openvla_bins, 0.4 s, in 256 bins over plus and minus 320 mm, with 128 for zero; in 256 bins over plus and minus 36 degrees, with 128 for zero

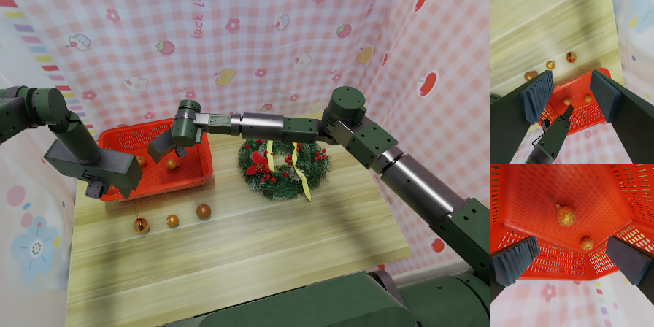R -252 -39 851, -44 31 84, -61 59 -53, 86. L -302 62 618, -10 51 86, -98 -20 1, 45. Camera 828, 0 -51 -86

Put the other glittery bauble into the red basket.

130 126 124 128 128 128 255 128 128 128 128 128 128 132
